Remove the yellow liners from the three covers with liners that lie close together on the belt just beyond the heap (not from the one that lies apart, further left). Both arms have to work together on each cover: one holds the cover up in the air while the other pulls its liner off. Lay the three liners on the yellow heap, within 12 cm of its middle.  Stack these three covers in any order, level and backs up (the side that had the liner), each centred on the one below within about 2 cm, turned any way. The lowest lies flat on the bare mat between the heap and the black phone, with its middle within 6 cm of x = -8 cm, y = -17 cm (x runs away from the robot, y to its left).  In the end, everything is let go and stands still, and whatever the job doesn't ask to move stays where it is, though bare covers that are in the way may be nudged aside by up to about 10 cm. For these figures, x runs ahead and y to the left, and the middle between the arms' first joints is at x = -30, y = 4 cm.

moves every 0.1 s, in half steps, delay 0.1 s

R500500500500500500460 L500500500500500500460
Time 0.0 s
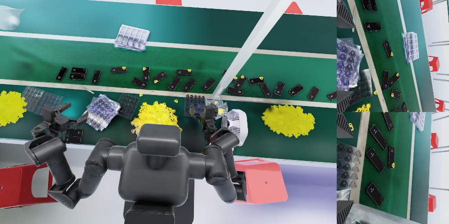C573 R549762340493556583600502507108e576746213 L378734326535558574590502455108e383739217

R500500500500500500460 L500500500500500500460
R500500500500500500460 L500500500500500500460
R500500500500500500470 L500500500500500500469
R500500500500500500486 L500500500500500500485
R500500500500500500494 L500500500500500500493
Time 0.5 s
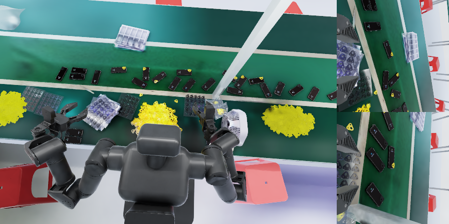C573 R549762340493556583600502507061e576746213 L378734326535558574590502455062e383739217

hold
hold
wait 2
L500500502e500502502
L499504510502498498500e500504504
L500508520503496494500e503508508
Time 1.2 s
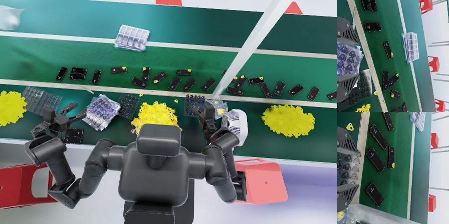C573 R549762340493556583600502507058e576746213 L378734326535558574590502456058e383740217

L496512528503494492500e505514514
L497516538505492490500e506518520
L500520548507490487500e510522523
L501526554507490485500e513526529
L503530562507490483500e513528535
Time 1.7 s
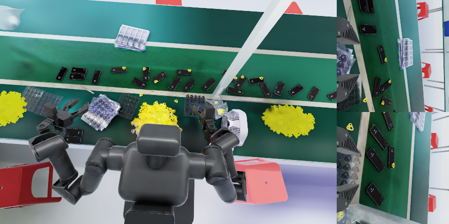C573 R549762340493556583600502507058e576746213 L377738336534551579593497463058e385744221

L508534570504488482500e513530539
L515540575502486482500e516530543
L523544580502486482500e518530545
L531548584500488480500e520530548
L540552585498488480500e521530554
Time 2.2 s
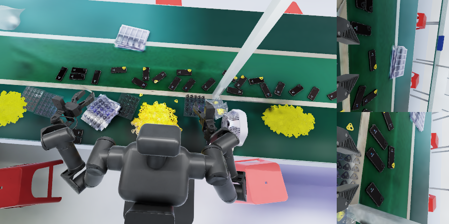C573 R549762340493556583600502507058e576746213 L379748355530543585595483475058e388751232

L550554588496488480500e523528556
L562556587494490482500e523526560
L572556586491492485500e525522562
L584556583489494487500e526520566
L593554578487494489500e528516566
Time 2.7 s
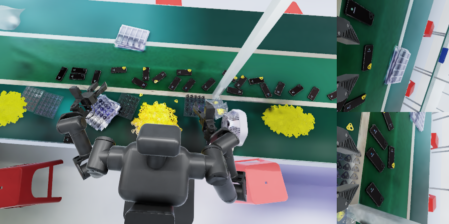C573 R549762340493556583600502507058e576746213 L392762377526544586594469488058e394757247

L603554573485496491500e528512566
L608550567486498495500e528508566
L609546557484500499500e528506564
L611542549484502503500e528502564
L610536541485502507500e528498564
